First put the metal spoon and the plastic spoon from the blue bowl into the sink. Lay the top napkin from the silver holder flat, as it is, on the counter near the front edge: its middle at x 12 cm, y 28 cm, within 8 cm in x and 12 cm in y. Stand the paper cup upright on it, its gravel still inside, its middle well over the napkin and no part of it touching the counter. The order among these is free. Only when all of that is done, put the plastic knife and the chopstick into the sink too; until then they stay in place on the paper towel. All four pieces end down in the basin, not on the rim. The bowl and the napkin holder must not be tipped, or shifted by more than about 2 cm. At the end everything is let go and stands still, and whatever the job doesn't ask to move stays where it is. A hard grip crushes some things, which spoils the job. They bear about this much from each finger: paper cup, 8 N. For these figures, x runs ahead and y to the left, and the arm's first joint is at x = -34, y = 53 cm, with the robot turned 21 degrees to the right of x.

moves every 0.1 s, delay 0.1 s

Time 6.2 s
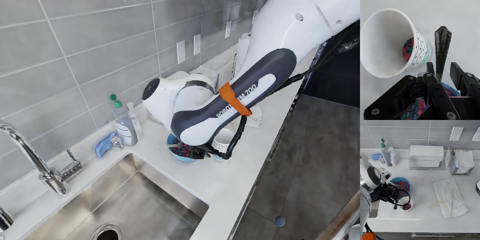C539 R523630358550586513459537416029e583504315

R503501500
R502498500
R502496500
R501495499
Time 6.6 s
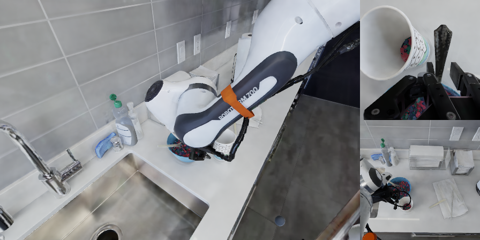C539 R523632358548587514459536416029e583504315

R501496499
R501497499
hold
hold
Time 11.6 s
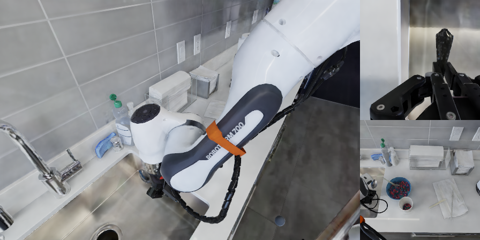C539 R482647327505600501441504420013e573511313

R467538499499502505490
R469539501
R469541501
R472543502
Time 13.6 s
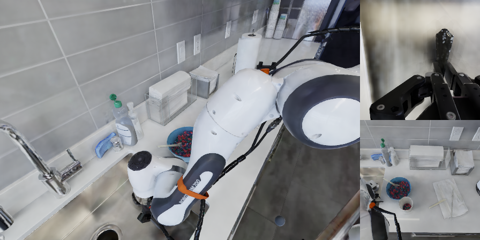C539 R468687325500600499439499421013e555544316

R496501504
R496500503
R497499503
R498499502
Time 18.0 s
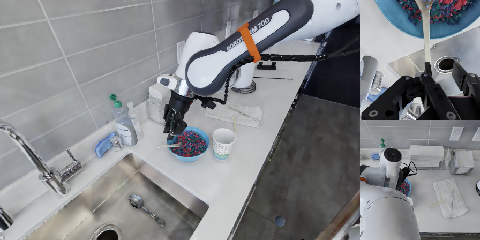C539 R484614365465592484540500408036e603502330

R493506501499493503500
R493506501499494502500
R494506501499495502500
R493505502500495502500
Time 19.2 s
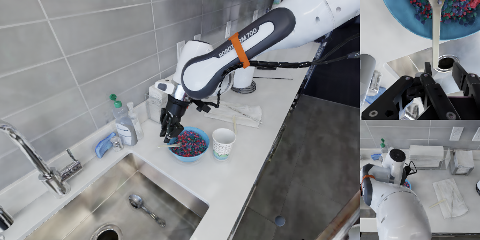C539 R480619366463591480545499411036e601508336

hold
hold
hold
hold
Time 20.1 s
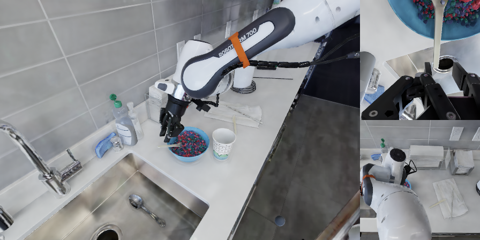C539 R480619366463591480548500412036e600509336

R491517497500497500500
R491516498
R491513499501498500500
R492512500
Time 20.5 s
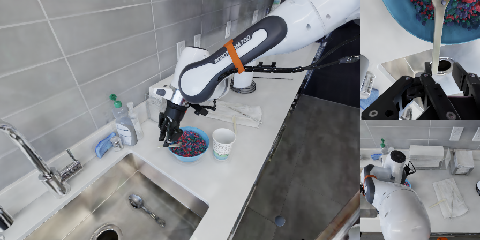C539 R479624365464591477551499414036e598511338

R493510501
R493510501
R493510501
R493508502
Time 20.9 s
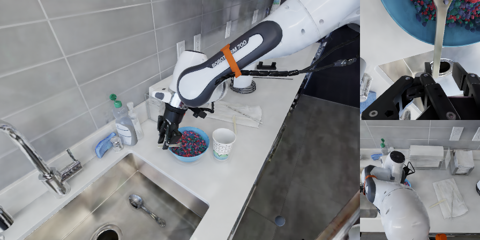C539 R478627364465591477552498414036e597513339

R493508502
R493507502
R494505502
R494504502
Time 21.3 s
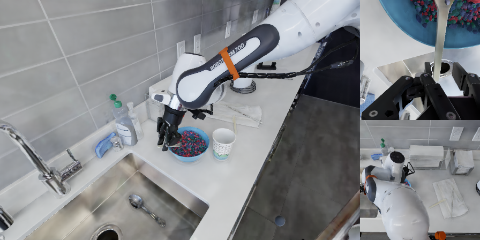C539 R477628364465591476552498415036e596514339

R494503503
R495502503
R495502503
R495502502
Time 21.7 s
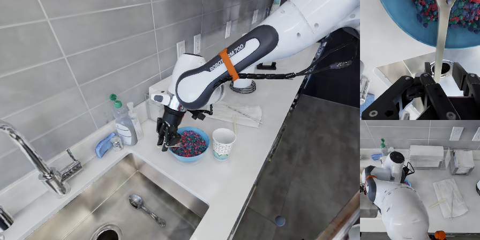C539 R477629364465591477553498415036e596514340

R497502501
R498501501
hold
hold
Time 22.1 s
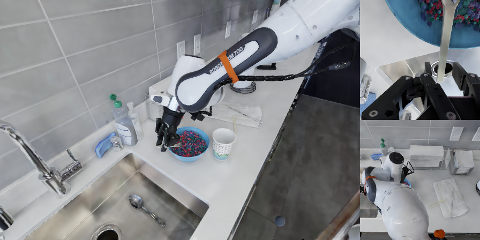C539 R476629364464591478552500415036e595515340

hold
hold
hold
R501500499500500500464
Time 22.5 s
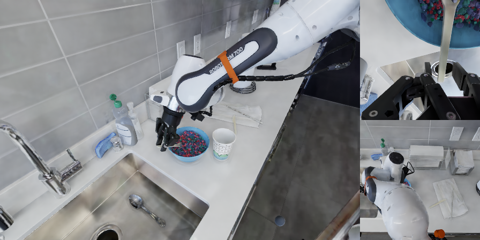C539 R476629365464591478552500414036e595515340

R501500499500500500464
R501500499500500500467
R501500499500500500478
R501500499500500500488
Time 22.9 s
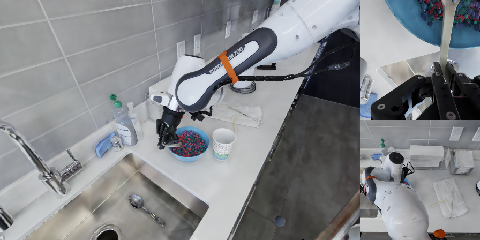C539 R476629365464591478552500414010e595515340

R501500499500500500491
R501500499500500500491
R501500499500500500491
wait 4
R501493499
R501486499
R499472497499502500491
R497460494499505499491
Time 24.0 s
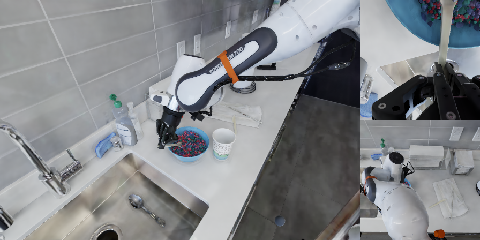C539 R476629365464591478551500414008e595514339

R493456486498512497491
R491457478496518495491
R490467470495522493491
R490476466495524492491
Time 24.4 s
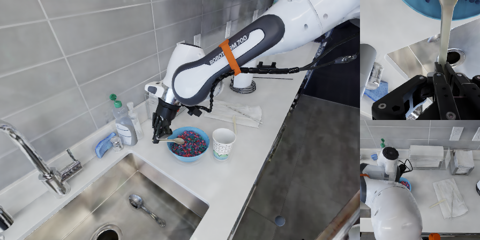C539 R471618362461591482540499408008e595510335

R491486467495526492491
R491491471496527492491
R491495475496528493491
R491499478496528493491
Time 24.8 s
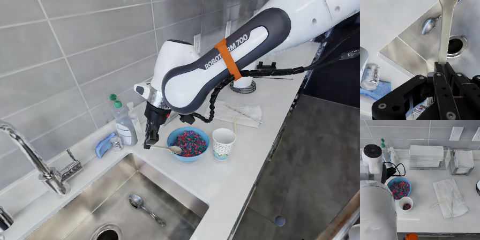C539 R466614352464592487516492402008e591506327

R492502480497528494491
R492505482497528494491
R492508484498528494491
R492510485497527493491
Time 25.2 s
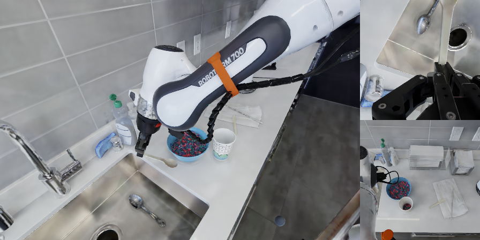C539 R461616344467594492487487402008e585505320

R492512486497527493491
R490513488497527493491
R490515489497527493491
R489517489497527493491
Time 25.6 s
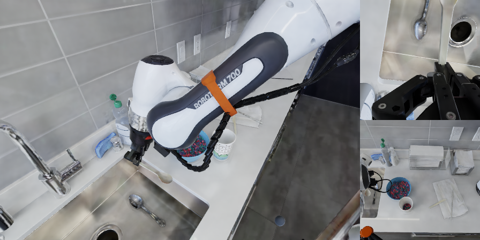C539 R459619339470596498460486409008e581506314

R489521489496527493491
R489524489496527492491
R489526490495527491491
R489527491495527491491
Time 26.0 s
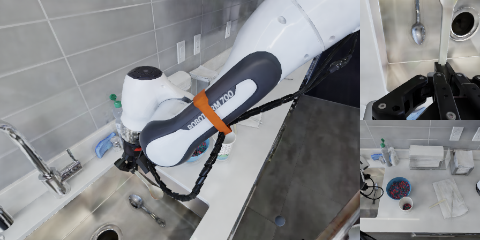C539 R456624334474597502436485425008e575508310

R489529492496527491491
R490530493496527491491
R492532493496527490491
R493533494496527490491
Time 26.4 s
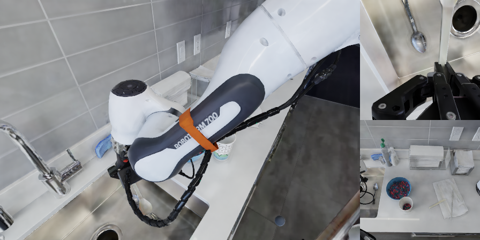C539 R454630331480598504417486446008e570513307

R494535496496527491491
R496536498495527491491
R499538500495527491491
R502539503494527491491
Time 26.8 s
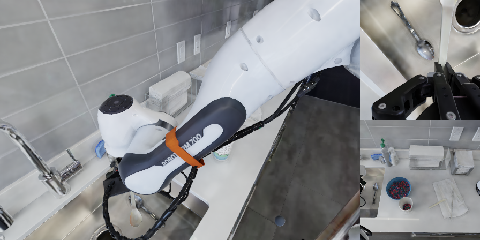C539 R453639330487599505405490470008e564519305

R506541507494527491491
R509542509494527491491
R512543512494525492491
R514543514494522492491
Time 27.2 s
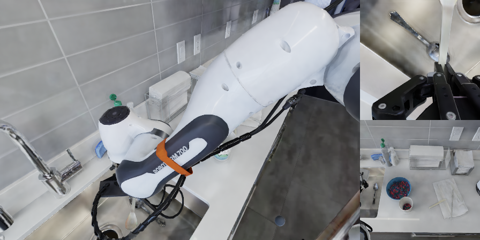C539 R455649333494600504400494497008e560525305

R515544515495515494491
R516545515496509495491
R514547513497504496491
R512549512497502498491
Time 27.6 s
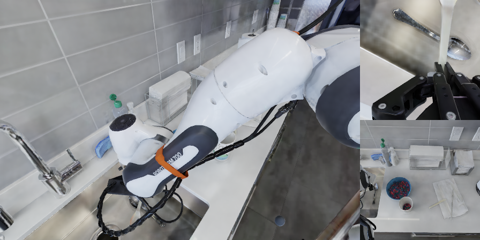C539 R460660338499600502401499512008e557531307

R507551509497501499491
R504550506
R500542503
R498536501
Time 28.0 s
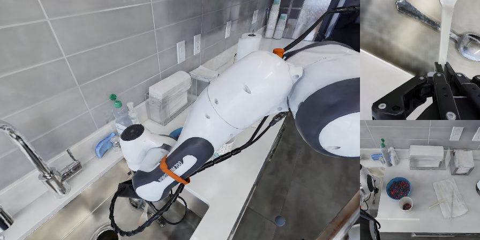C539 R463673341500600502401500514008e555538309

R497530500
R497526499
R497524499
R498522499
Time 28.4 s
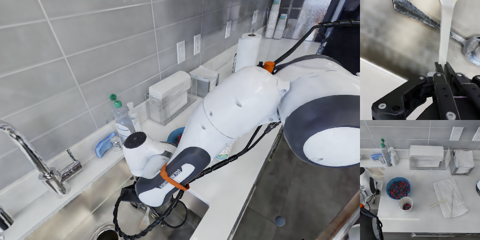C539 R463680341500600502401500514008e553543310

R498520499
R498517499
R499517499
R499517499
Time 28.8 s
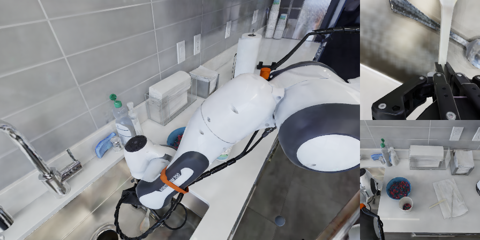C539 R463683341500600502401500514008e552546310

R499517499
R499515499
R499512499
R500510499
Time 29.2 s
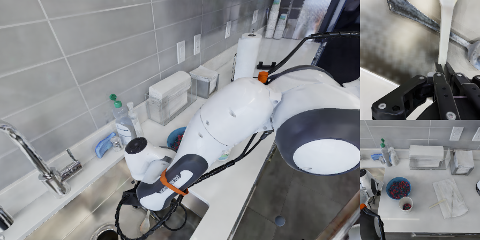C539 R463685341500600502401500514008e552548310

R500509499
R500508499
R500509499
R501508499
